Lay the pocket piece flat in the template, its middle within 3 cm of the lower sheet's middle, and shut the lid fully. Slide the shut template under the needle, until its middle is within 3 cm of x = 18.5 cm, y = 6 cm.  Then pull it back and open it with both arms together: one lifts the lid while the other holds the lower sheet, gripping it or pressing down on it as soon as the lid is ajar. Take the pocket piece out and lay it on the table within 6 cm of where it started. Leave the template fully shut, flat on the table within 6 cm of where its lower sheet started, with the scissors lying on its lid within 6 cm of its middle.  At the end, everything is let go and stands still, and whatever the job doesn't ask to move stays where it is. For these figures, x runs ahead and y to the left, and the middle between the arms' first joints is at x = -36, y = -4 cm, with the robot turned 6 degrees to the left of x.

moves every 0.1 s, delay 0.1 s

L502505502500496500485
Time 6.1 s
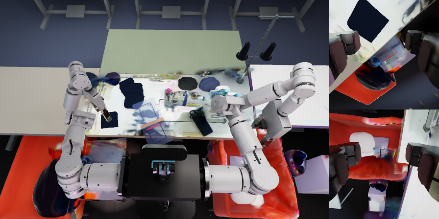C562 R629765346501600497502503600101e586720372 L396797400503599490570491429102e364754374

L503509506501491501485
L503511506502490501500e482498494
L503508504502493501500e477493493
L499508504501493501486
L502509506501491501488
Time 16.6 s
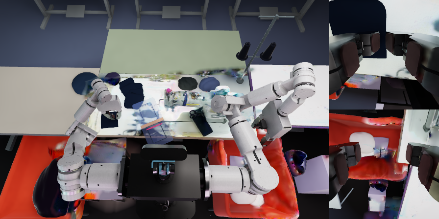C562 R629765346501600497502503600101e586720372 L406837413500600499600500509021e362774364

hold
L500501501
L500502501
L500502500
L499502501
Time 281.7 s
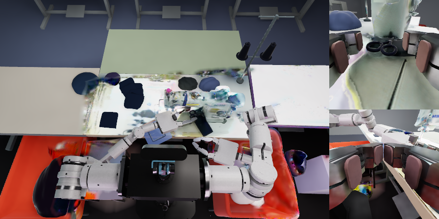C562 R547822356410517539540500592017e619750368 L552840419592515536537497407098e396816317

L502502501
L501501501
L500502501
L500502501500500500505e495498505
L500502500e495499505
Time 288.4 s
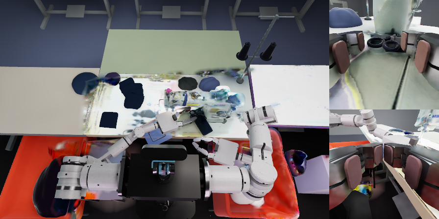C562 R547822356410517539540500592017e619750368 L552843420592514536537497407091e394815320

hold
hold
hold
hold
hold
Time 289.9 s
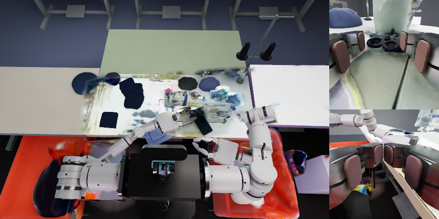C562 R547822356410517539540500592017e619750368 L552842420592514536537497407081e394815320

hold
hold
hold
hold
hold
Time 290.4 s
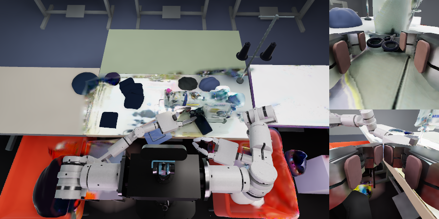C562 R547822356410517539540500592017e619750368 L552843420592514536537497407081e394815320

hold
hold
hold
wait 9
L500500500500500500495
L500500500500500500495
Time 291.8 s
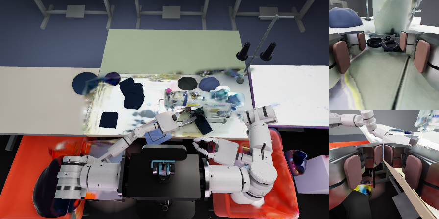C562 R547822356410517539540500592017e619750368 L552843420592514536537497407077e394815320

hold
hold
hold
hold
hold
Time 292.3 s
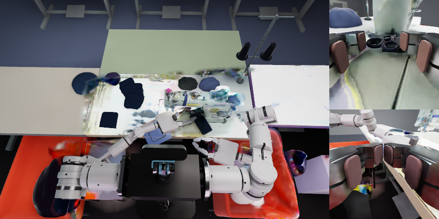C562 R547822356410517539540500592017e619750368 L552843420592514536537497407075e394815320

hold
hold
L500500500500500500496
hold
L500499499500500500507
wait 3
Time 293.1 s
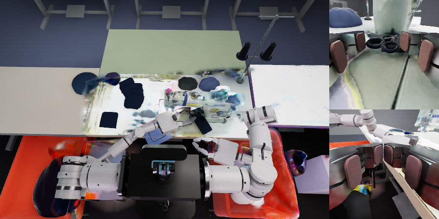C562 R547822356410517539540500592017e619750368 L552843420592514536537497407067e394815320

L500500500500500500505
hold
hold
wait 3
L500500500500500500496
hold
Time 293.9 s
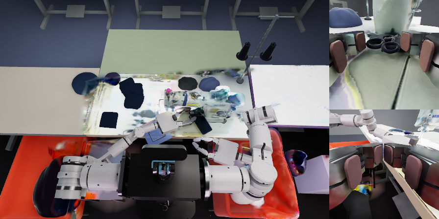C562 R547822356410517539540500592017e619750368 L552843420592514536537497407065e394815320

L500500500500500500510
L500500500500500500505
hold
L500500500500500500506
hold
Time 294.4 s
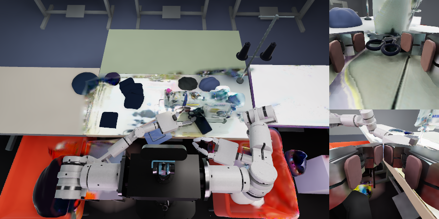C562 R547822356410517539540500592017e619750368 L552843420592514536537497407065e394815320

L500500500500500500507
hold
L500500500500500500506
hold
hold
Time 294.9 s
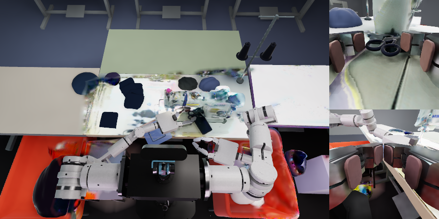C562 R547822356410517539540500592017e619750368 L552843420592514536537497407063e394815320

L500500500500500500505
hold
L500500500500500500507
hold
L500500500500500500506
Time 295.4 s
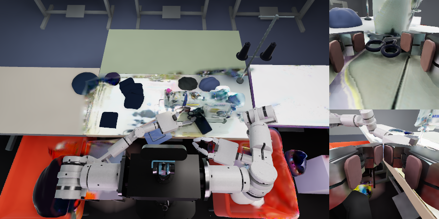C562 R547822356410517539540500592017e619750368 L552842420592514536537497407064e394815320

hold
L500500500500500500505
hold
hold
L500500500500500500505
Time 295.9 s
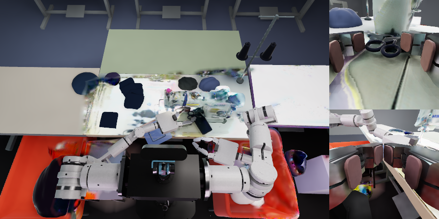C562 R547822356410517539540500592017e619750368 L552842420592514536537497407064e394815320

hold
L500500500500500500505
L500500500500500500505
hold
hold
L500500500500500500505
L500500500500500500505
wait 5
L500500500500500500496
hold
L500500500500500500511
hold
hold
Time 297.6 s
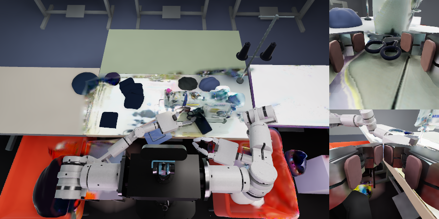C562 R547822356410517539540500592017e619750368 L552842420592514536537497407055e394815320

L500500500500500500505
hold
L500501500500500500508
hold
L500500500500500500508
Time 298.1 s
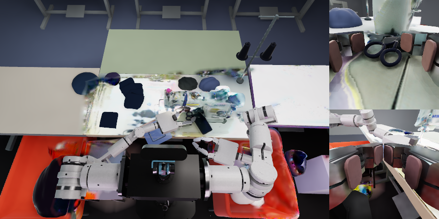C562 R547822356410517539540500592017e619750368 L552843420592514536537497407061e394815320

hold
L500500500500500500507
hold
L500500500500500500506
hold
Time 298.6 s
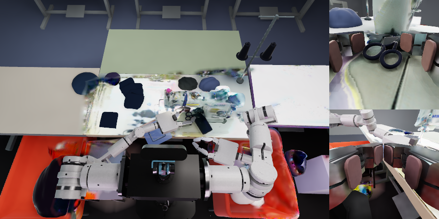C562 R547822356410517539540500592017e619750368 L552843420592514536537497407062e394815320

hold
hold
hold
L500500500500500500505
hold
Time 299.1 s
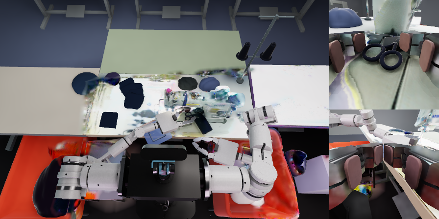C562 R547822356410517539540500592017e619750368 L552842420592514536537497407058e394815320

L500500500500500500507
hold
L500500500500500500506
hold
L500500500500500500506
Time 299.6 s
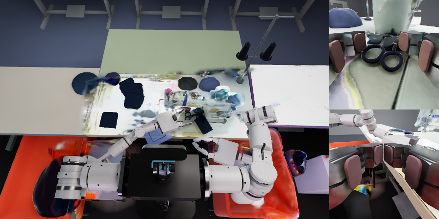C562 R547822356410517539540500592017e619750368 L552842420592514536537497407059e394815320

hold
hold
hold
hold
hold
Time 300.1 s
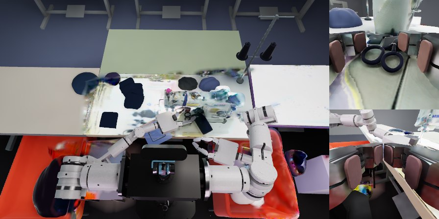C562 R547822356410517539540500592017e619750368 L552842420592514536537497407060e394815320

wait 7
L500500500500500500523
L500499500500500500523
L500500500500500500505
hold
hold
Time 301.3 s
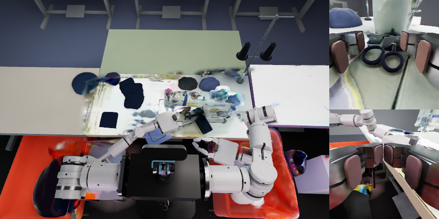C562 R547822356410517539540500592017e619750368 L552842420592514536537497407079e394815320

hold
hold
hold
hold
hold
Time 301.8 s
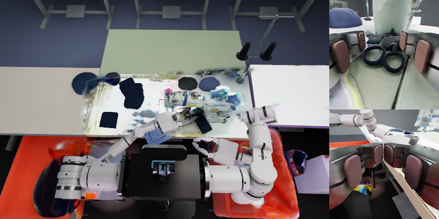C562 R547822356410517539540500592017e619750368 L552842420592514536537497407079e394815320

hold
hold
hold
hold
hold
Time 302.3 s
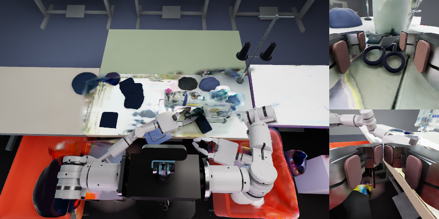C562 R547822356410517539540500592017e619750368 L552842420592514536537497407081e394815320

hold
hold
L500500500500500500505
hold
hold
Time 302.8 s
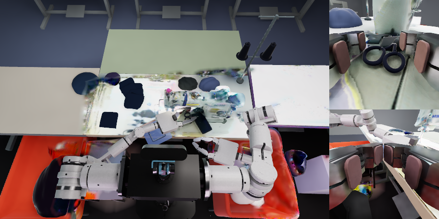C562 R547822356410517539540500592017e619750368 L552842420592514536537497407081e394815320

hold
hold
hold
L500500500500500500505
hold
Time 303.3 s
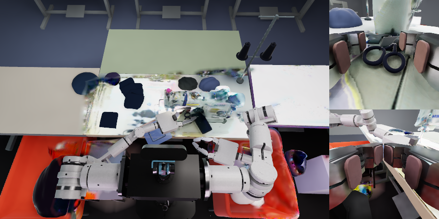C562 R547822356410517539540500592017e619750368 L552842420592514536537497407082e394815320

hold
hold
hold
hold
hold
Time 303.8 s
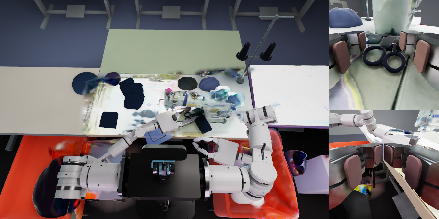C562 R547822356410517539540500592017e619750368 L552842420592514536537497407082e394815320

hold
hold
hold
hold
hold
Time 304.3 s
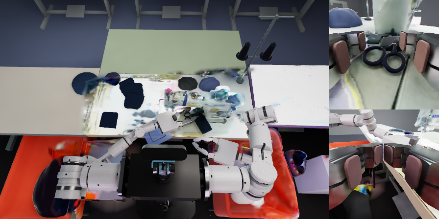C562 R547822356410517539540500592017e619750368 L552842420592514536537497407082e394815320

hold
hold
hold
hold
hold
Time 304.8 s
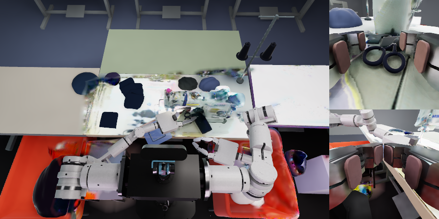C562 R547822356410517539540500592017e619750368 L552842420592514536537497407082e394815320

hold
hold
L500500500500500500522
L500500500500500500523
L500500500500500500505
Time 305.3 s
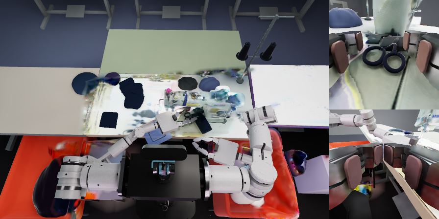C562 R547822356410517539540500592017e619750368 L552842420592514536537497407101e394815320

hold
hold
hold
hold
hold
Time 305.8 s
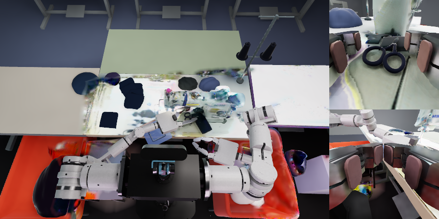C562 R547822356410517539540500592017e619750368 L552842420592514536537497407098e394815320

hold
hold
hold
hold
hold
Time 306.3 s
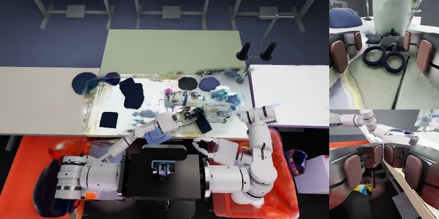C562 R547822356410517539540500592017e619750368 L552842420592514536537497407095e394815320

hold
hold
hold
hold
hold
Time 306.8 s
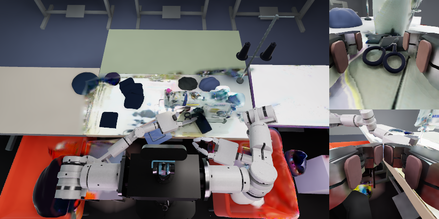C562 R547822356410517539540500592017e619750368 L552842420592514536537497407098e394815320

hold
hold
hold
hold
hold
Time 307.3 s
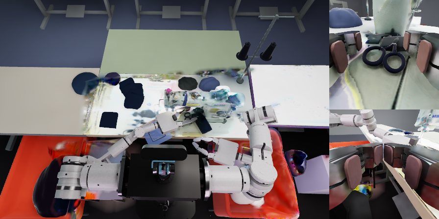C562 R547822356410517539540500592017e619750368 L552842420592514536537497407100e394815320

hold
hold
L500500500500500500505
hold
hold
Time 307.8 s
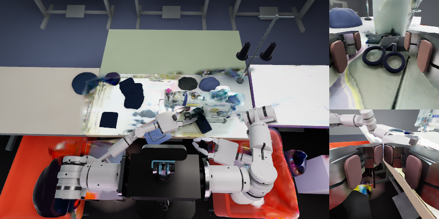C562 R547822356410517539540500592017e619750368 L552842420592514536537497407098e394815320

hold
hold
hold
hold
hold
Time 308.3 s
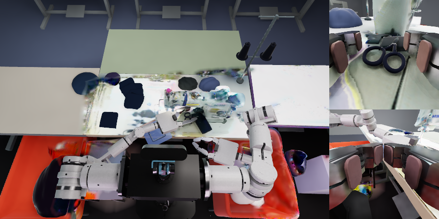C562 R547822356410517539540500592017e619750368 L552842420592514536537497407096e394815320

L500500500500500500505
hold
hold
hold
hold
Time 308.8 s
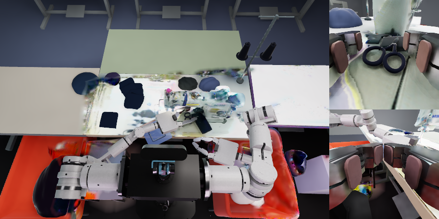C562 R547822356410517539540500592017e619750368 L552842420592514536537497407100e394815320

hold
hold
hold
hold
L500496500
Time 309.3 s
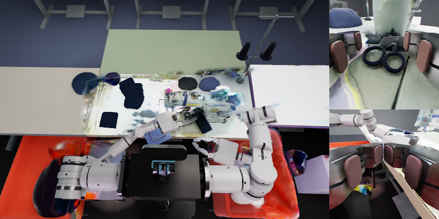C562 R547822356410517539540500592017e619750368 L552842420592514536537497407101e394815320

L500492500
L500494500
hold
hold
hold
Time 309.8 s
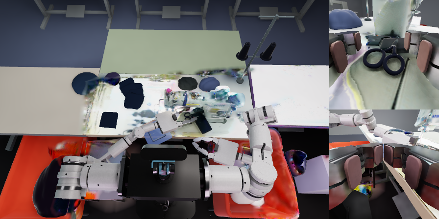C562 R547822356410517539540500592017e619750368 L552841420592515536537497407099e394815320

hold
hold
hold
hold
hold
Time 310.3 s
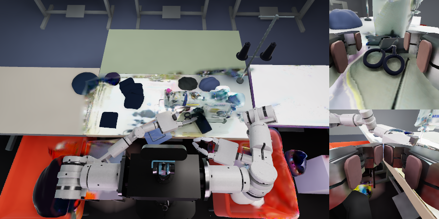C562 R547822356410517539540500592017e619750368 L552841420592515536537497407096e394815320

hold
hold
hold
hold
hold
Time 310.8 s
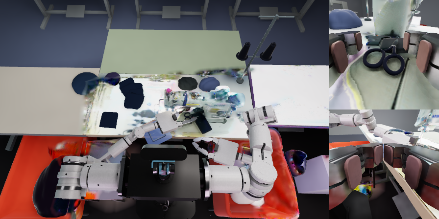C562 R547822356410517539540500592017e619750368 L552841420592515536537497407096e394815320

hold
hold
hold
hold
hold
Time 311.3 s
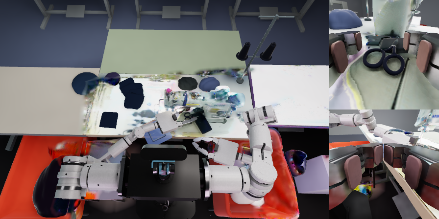C562 R547822356410517539540500592017e619750368 L552841420592515536537497407100e394815320

hold
hold
hold
hold
hold
